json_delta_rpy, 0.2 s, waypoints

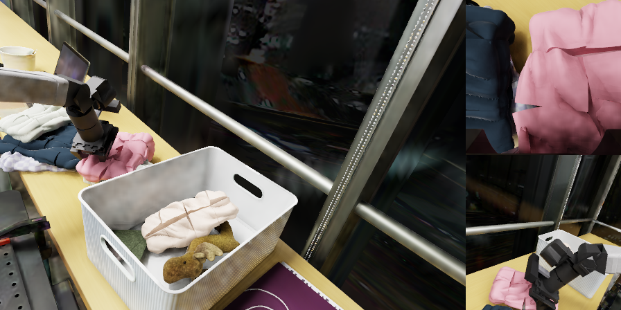R 496 325 49, 34 35 -87, 76 -64 4, 41. Camera 310 -412 551, 59 64 -48, 79 -57 21

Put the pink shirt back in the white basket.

{"arm": {"position": {"x": -2.4, "y": -6.1, "z": 29.3}, "rotation": {"roll": -0.1, "pitch": -1.4, "yaw": -0.3}, "grip": 0.00}}
